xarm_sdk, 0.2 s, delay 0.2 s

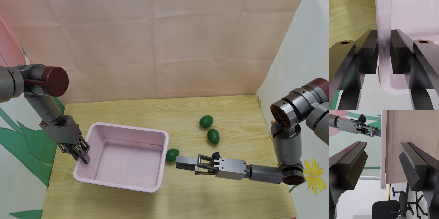R 281 -38 266, 26 96 -3, 5 -4 -100, 38. L 340 281 242, -19 -12 -97, -28 -95 17, 12. Camera 13 43 993, 55 -6 -83, -11 -99 0
right.set_servo_cartesian([280.9, -37.9, 266.0, -91.6, -3.2, -15.1])
right.set_gripper_position(391)
left.set_servo_cartesian([340.1, 281.3, 241.6, 170.3, 8.7, -17.7])
left.set_gripper_position(122)

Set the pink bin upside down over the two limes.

right.set_servo_cartesian([283.1, -28.2, 265.9, -91.1, -2.9, -14.8])
right.set_gripper_position(292)
left.set_servo_cartesian([340.1, 281.4, 241.4, 170.3, 8.7, -17.7])
left.set_gripper_position(0)
